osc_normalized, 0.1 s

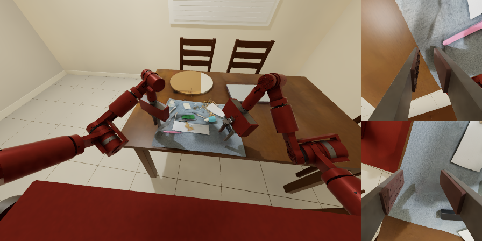R 490 -178 98, -8 24 -97, 95 32 0, 48. L 553 180 65, 0 1 -100, -49 -87 -1, 19. Base. Head 6 49. Camera 111 5 616, 66 6 -75, 9 -100 0

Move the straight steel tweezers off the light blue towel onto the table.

[0.000, 0.000, 0.000, 0.000, 0.000, 0.000, -0.02, 0.000, 0.000, 0.000, 0.000, 0.000, 0.000, 0.60, 0.030, -0.008, 0.000, 0.000, 0.000]
